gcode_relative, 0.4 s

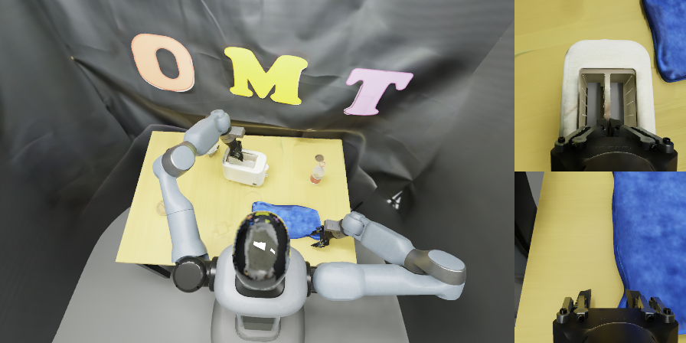R 247 -242 39, -1 44 -90, 100 1 -1, 49. L 610 122 167, -7 -29 -95, -98 22 0, 5. Camera -131 -2 1404, 48 3 -88, 5 -100 0

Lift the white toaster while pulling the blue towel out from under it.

T1 G91 G1 X1.2 Y-6.3 Z40.9 A0.1 B-0.2 C-0.2 S50.4
T2 G91 G1 X-0.1 Y-0.2 Z-13.6 A0.0 B0.0 C0.0 S0.0
